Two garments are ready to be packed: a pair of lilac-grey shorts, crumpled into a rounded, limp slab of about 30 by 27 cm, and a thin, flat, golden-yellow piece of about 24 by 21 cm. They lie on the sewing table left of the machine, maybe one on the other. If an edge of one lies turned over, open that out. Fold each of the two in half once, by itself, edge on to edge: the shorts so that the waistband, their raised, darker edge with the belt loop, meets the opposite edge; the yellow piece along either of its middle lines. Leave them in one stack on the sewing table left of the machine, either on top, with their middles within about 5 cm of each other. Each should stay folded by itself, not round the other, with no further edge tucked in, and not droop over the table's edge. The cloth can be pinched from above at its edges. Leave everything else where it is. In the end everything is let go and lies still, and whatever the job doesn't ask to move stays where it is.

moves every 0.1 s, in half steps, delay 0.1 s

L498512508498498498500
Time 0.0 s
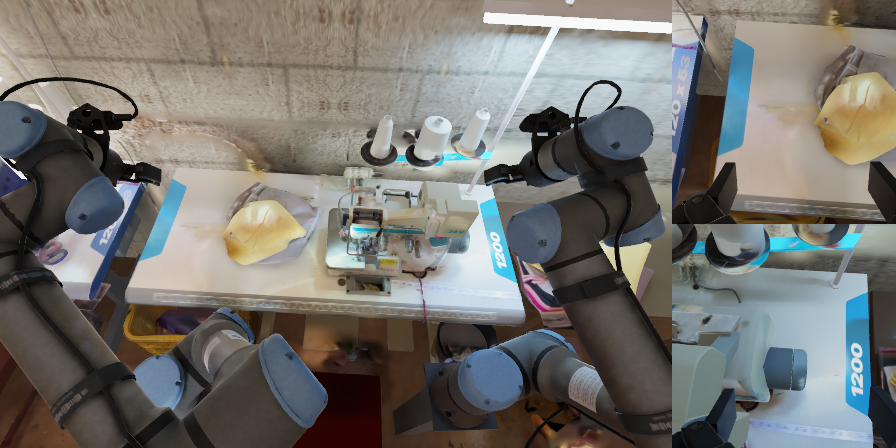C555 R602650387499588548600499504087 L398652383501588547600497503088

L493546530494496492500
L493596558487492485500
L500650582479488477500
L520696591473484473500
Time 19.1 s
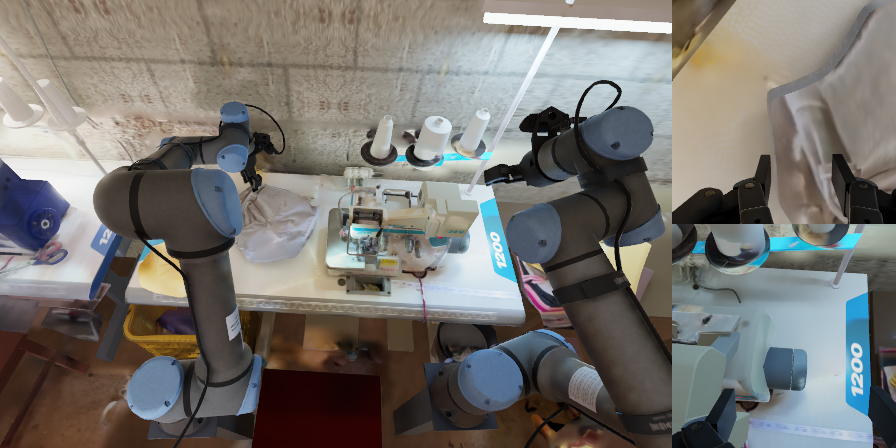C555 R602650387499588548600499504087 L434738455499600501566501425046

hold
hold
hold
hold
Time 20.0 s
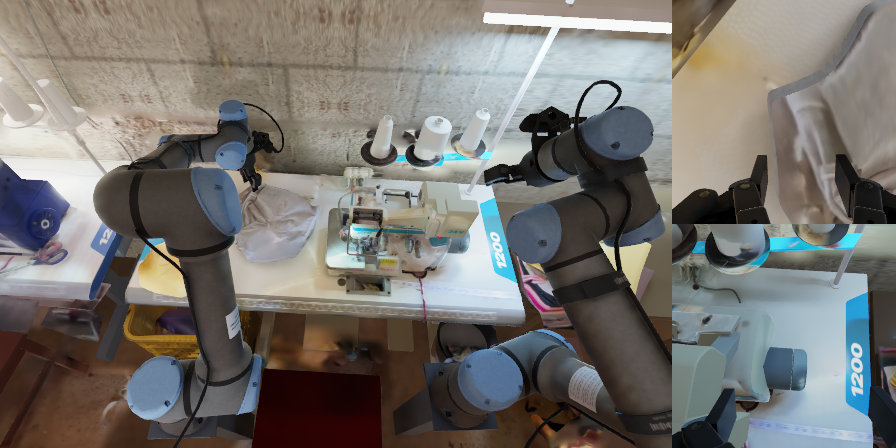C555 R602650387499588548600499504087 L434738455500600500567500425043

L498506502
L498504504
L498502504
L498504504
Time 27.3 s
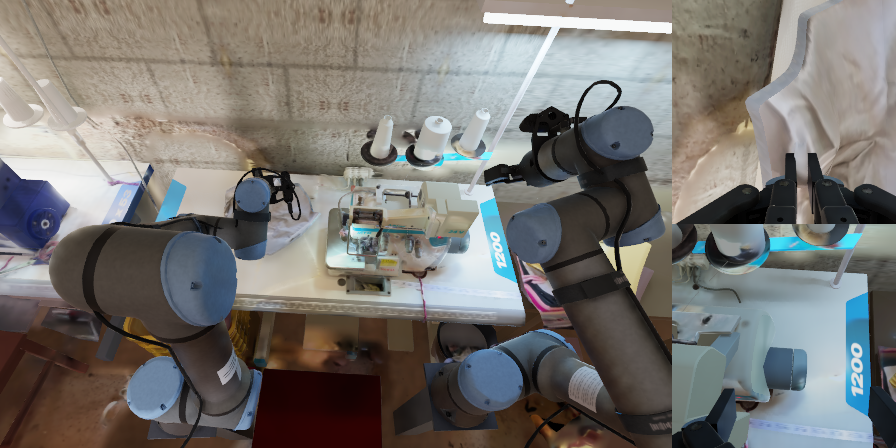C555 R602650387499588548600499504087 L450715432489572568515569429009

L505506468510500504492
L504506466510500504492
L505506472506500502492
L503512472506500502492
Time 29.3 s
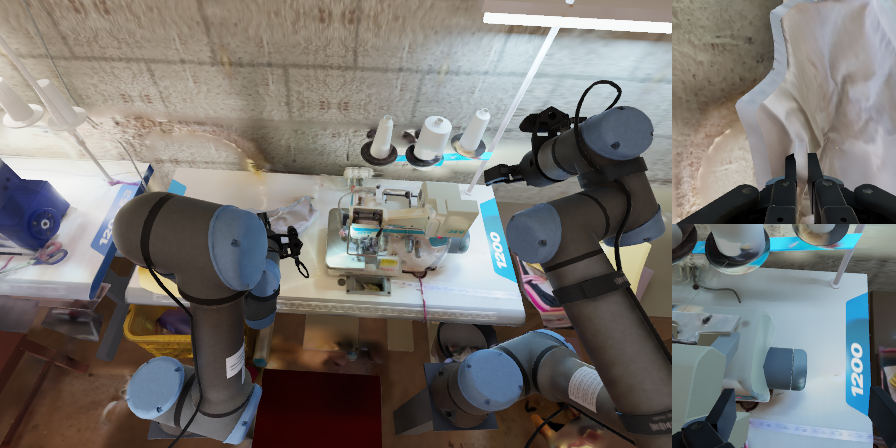C555 R602650387499588548600499504087 L455724408487547587510588454009

L503530476508500504492
L503528476506500504492
L503528476506500502492
L503528476506500502492
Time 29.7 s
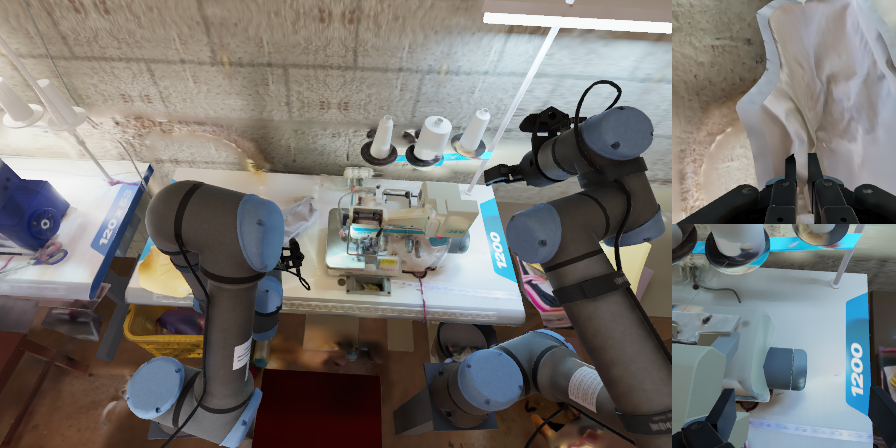C555 R602650387499588548600499504087 L456728404486542590509591459009

L501530476506500502492
L501530478506500504492
L501530478506500504492
L503530480506500502492
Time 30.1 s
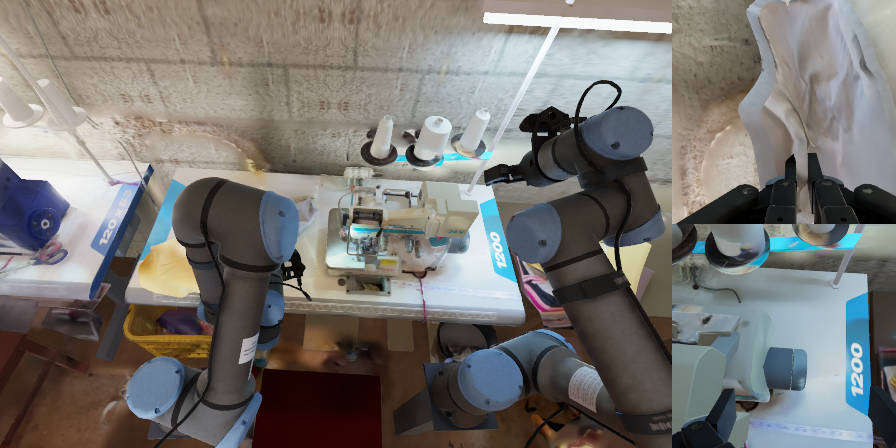C555 R602650387499588548600499504087 L456732400486537592508593463009

L503530480504500502492
L503530482504500502492
L501530484
L499524488504500502492
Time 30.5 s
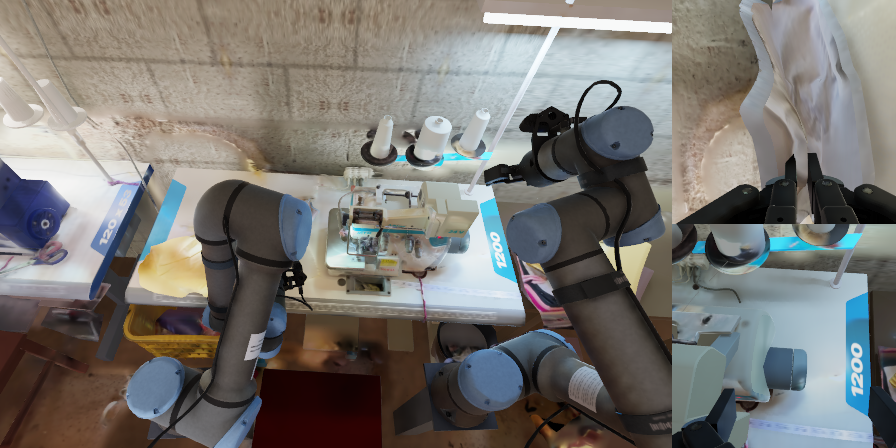C555 R602650387499588548600499504087 L457737397486534593507594467009

L500518490
L501506488502500502520
L501498488498500502520
L499478480496500500535
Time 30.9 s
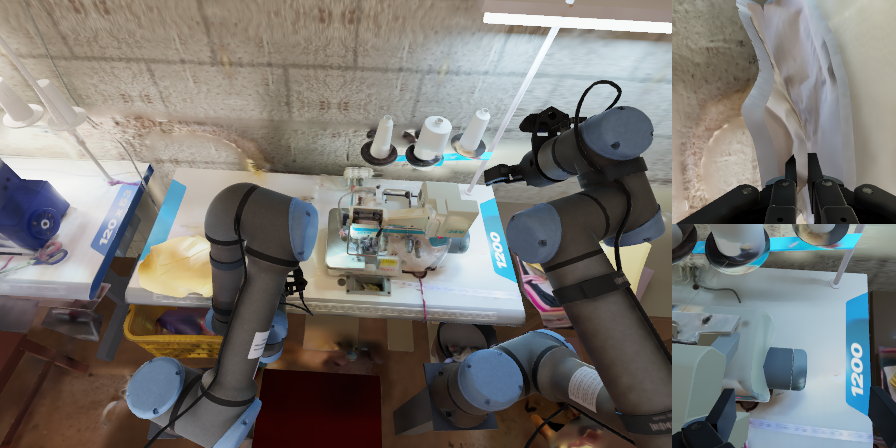C555 R602650387499588548600499504087 L457739395485532594506595469014

L499464472494500500526
L491444468488498497519
L483434471482498497508
L465424484472496493500
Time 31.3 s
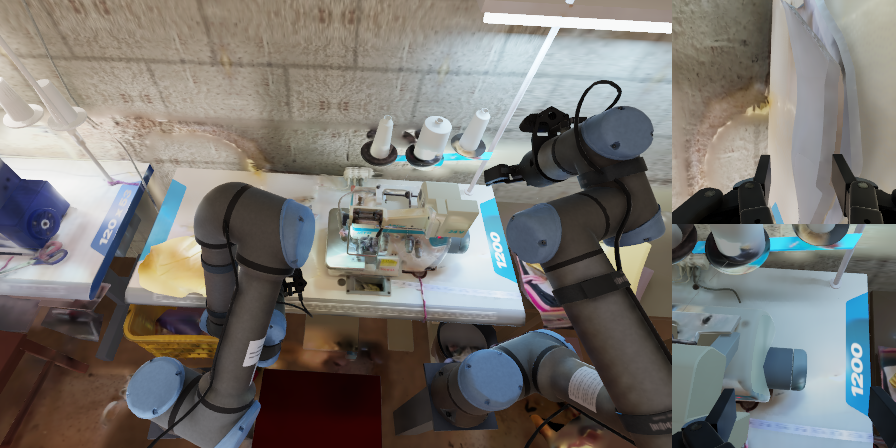C555 R602650387499588548600499504087 L457732391485537592507593464046

L456426494466498494500
L442432505461496490500
L438440507459496490500
L436446511457496490500
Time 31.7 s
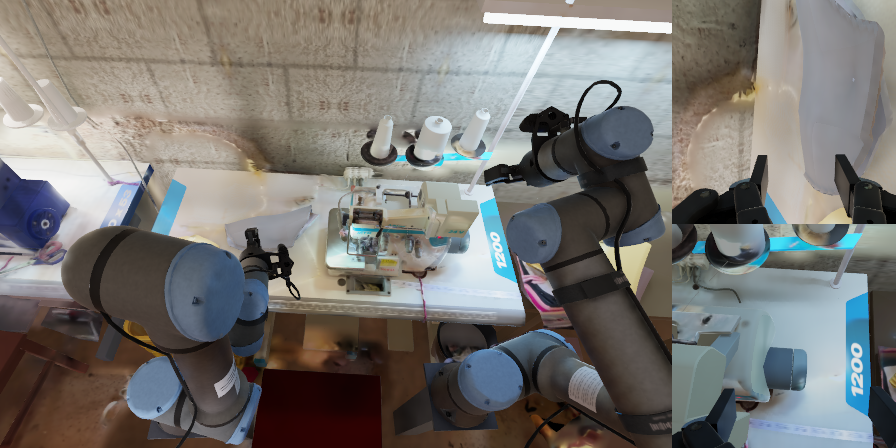C555 R602650387499588548600499504087 L448719390486556581512583445048

L437444513458496492500
L458462508472498495500
L480484501488498499500
L500506498
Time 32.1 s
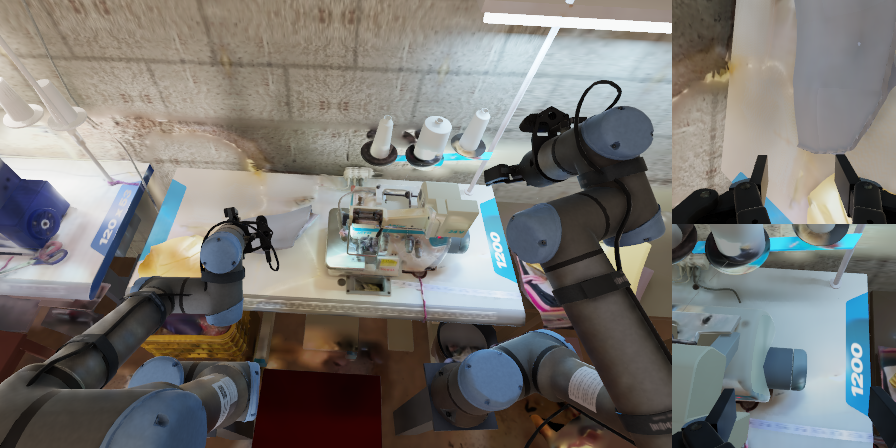C555 R602650387499588548600499504087 L439710392488573567517568429048

L498504500
L500506498
L500504498
L500504498
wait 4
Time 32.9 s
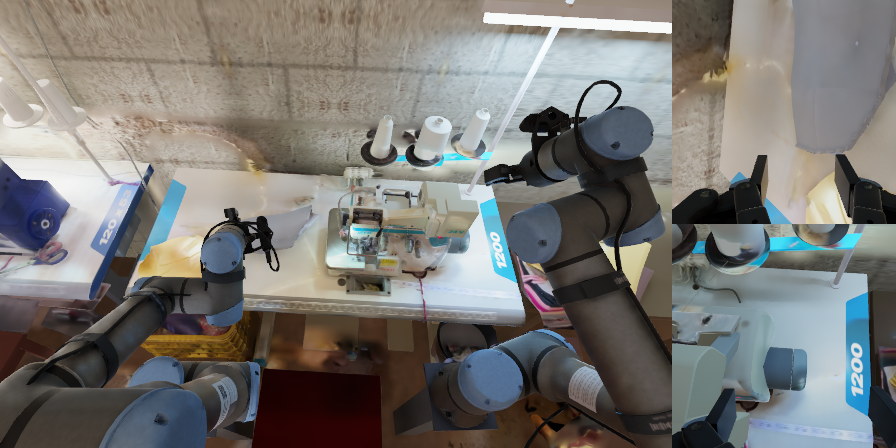C555 R602650387499588548600499504087 L439711392487573567517568429048

L492506506496500500500
L471518525486498503500
L438536551474496503500
L405554568460494504500
L375570574450492500500
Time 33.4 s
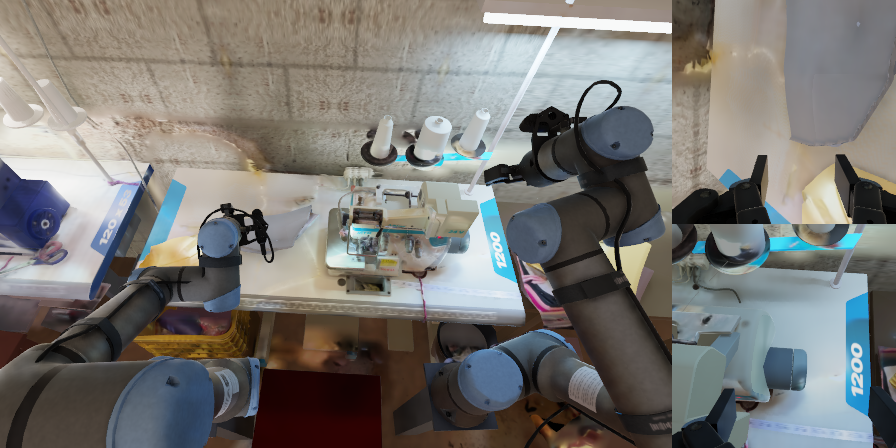C555 R602650387499588548600499504087 L432715397485580558518560422048

L353578569444492497500
L340582555444492491500
L339582535447492484500
L347576519453492478500
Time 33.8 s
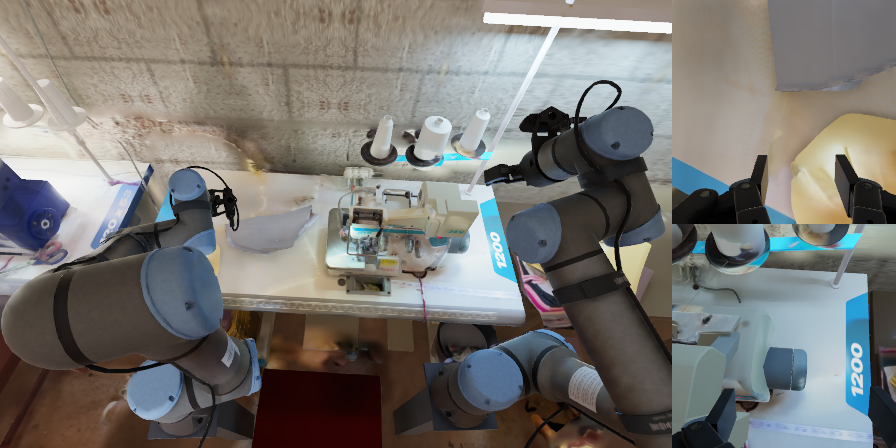C555 R602650387499588548600499504087 L406730408486596526523528407048

L366566506461494478500
L394550499471496479500
L434530497481496487500
L470512497492498494500
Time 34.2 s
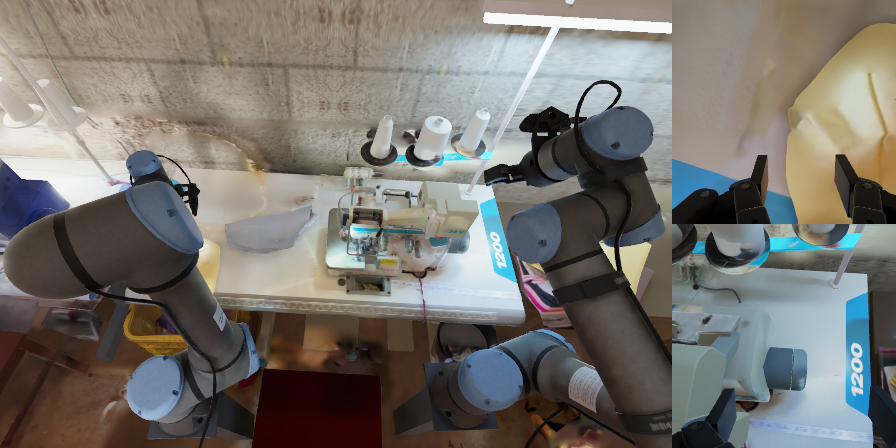C555 R602650387499588548600499504087 L383741409498600502529502404048

L492502500
hold
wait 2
L498506502
L498514500
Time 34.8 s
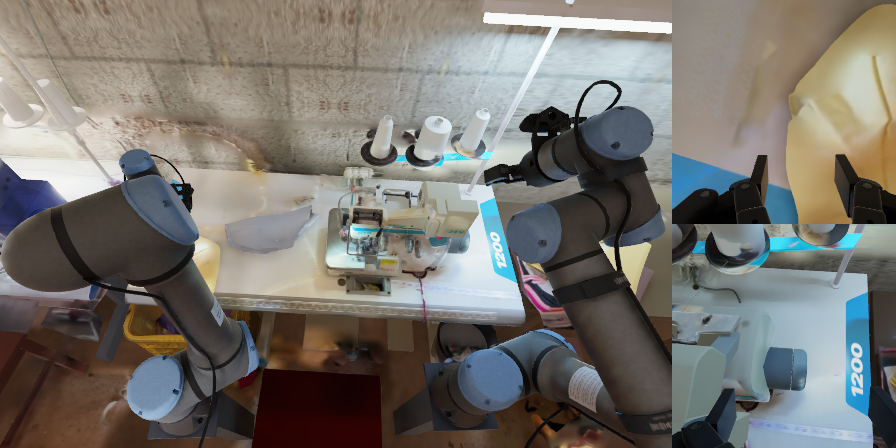C555 R602650387499588548600499504087 L381742409500600500529500404048

L498520500500498500500
L498520498
L498516500
L500514498
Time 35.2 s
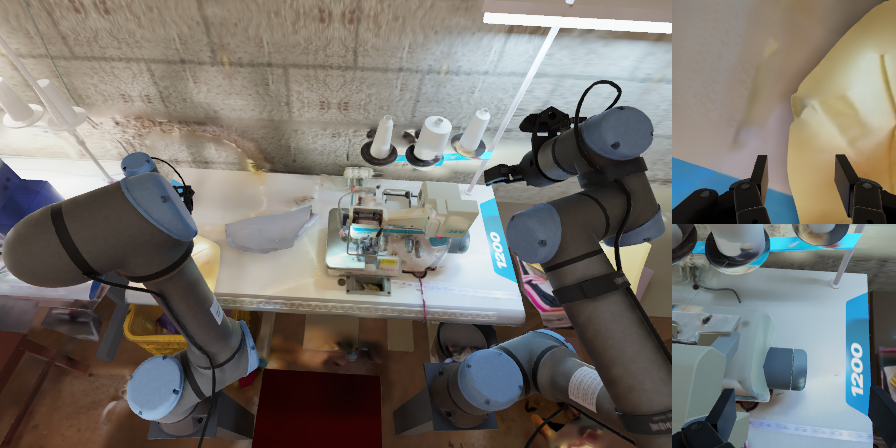C555 R602650387499588548600499504087 L381745409500600500530500405048

L500514498500498498500
L500514498
L500512500
L500510500
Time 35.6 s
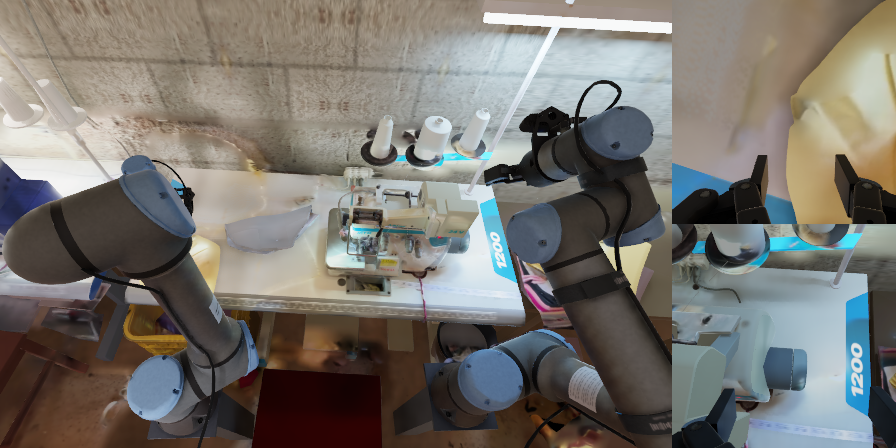C555 R602650387499588548600499504087 L380748409500600500531500405048

L500508500
L500508500
L500508500
L500508498
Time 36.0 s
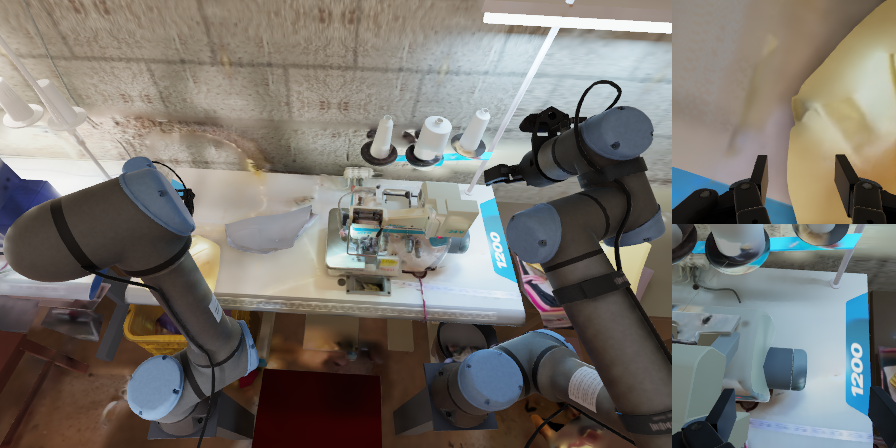C555 R602650387499588548600499504087 L380749409500600500531500405048

L500508498
L500506498
L500506500
L500506500
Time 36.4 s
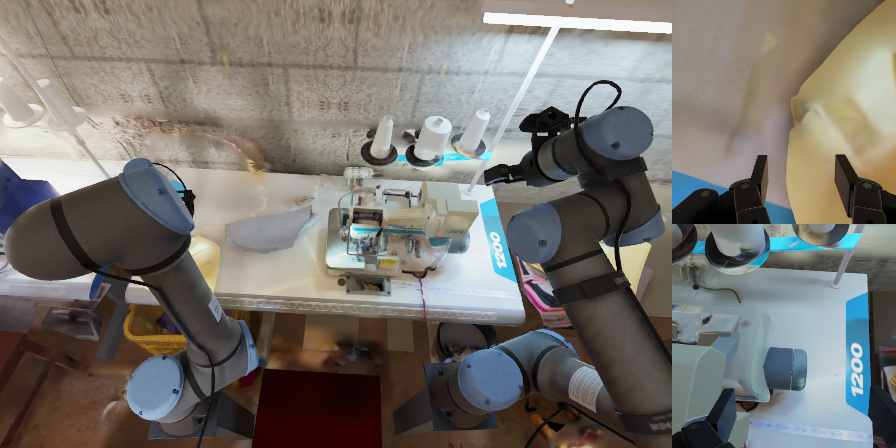C555 R602650387499588548600499504087 L380750409500600500531500405048

L500508500
L502508500
L502506500
L502506500
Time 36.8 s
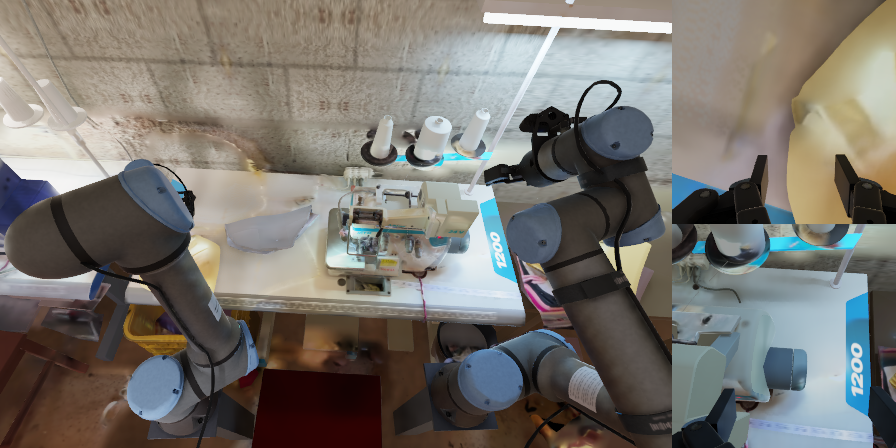C555 R602650387499588548600499504087 L380751409500600500531500405048

L500506500
L500506498
L502504498500500500460
L502502498500500500460
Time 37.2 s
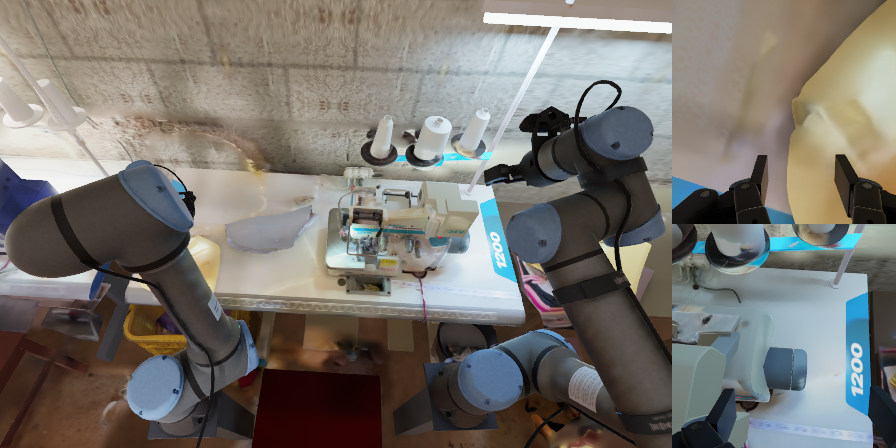C555 R602650387499588548600499504087 L380752409500600500531500405048

L500500500500500500460
L500500500500500500468
L500500500500500500482
L500500500500500500492
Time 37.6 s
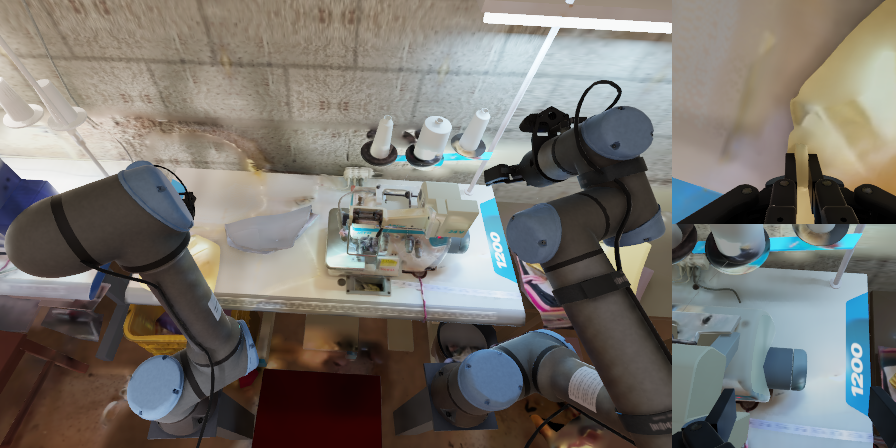C555 R602650387499588548600499504087 L380752409500600500531500405009

L500500500500500500492
L500500500500500500492
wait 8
L500478494506502494492
L499456486509504486492
L499438478515506481492
L499438476515508481492
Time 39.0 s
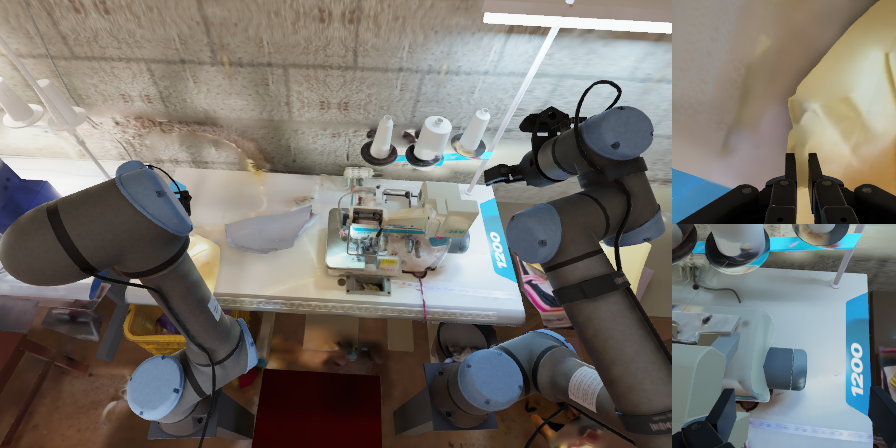C555 R602650387499588548600499504087 L380748407506600503529502404009

L498434466519510481492
L498430458521512481492
L499432444527516485492
L501438436530518489492
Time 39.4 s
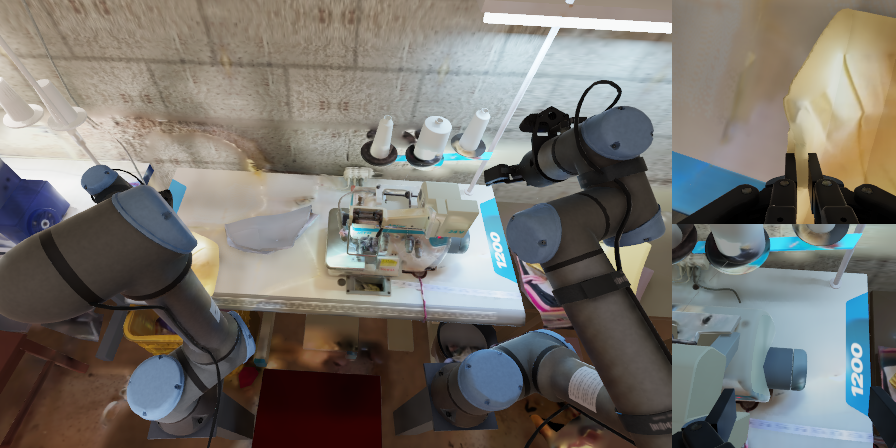C555 R602650387499588548600499504087 L380736401518597515523510403009

L499458444526514495492
L500476460518508497492
L501490470514506499492
L501490470514506497492
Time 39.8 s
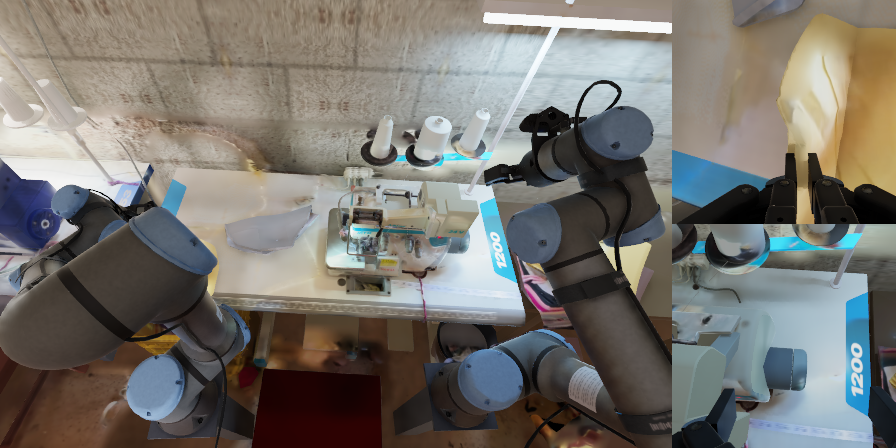C555 R602650387499588548600499504087 L380729391524593527516523404009

L501490468514508497492
L499492478510504498492
L499498478510504502492
L501504476512504501492
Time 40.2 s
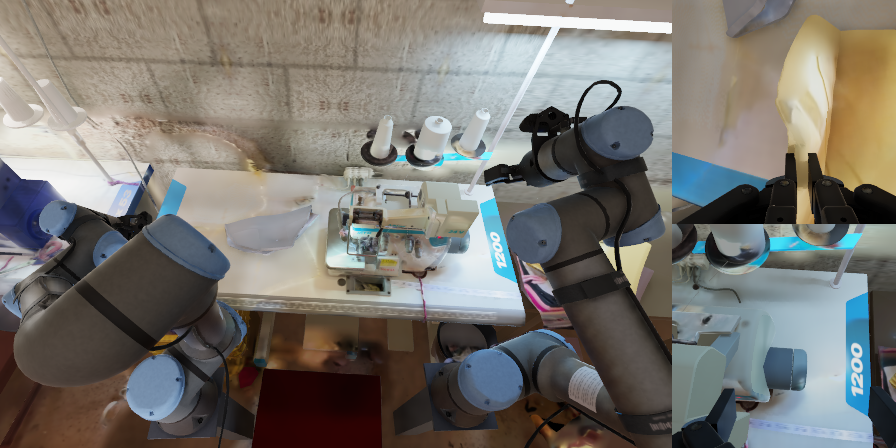C555 R602650387499588548600499504087 L380727386526591533513531406009

L501506470516506501492
L501504470518506499492
L501504472516506499492
L501510472516504501492
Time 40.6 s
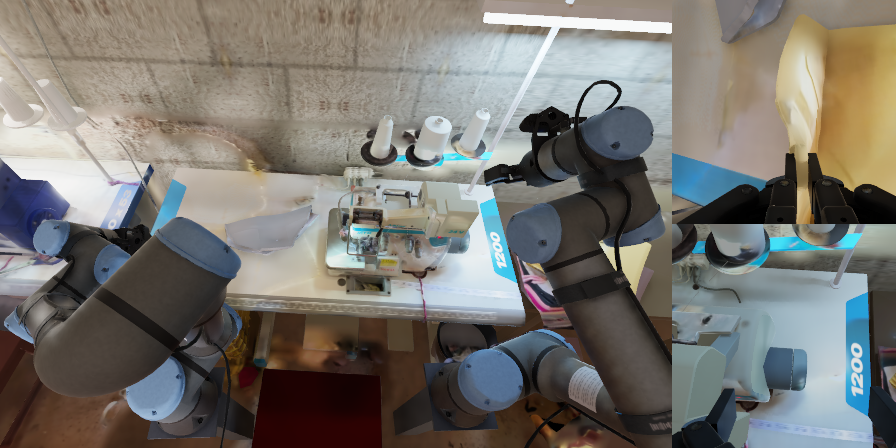C555 R602650387499588548600499504087 L380728381527587541510539409009

L501514474514504501492
L499518474516504503492
L499516476516504503492
L501516478514504501492
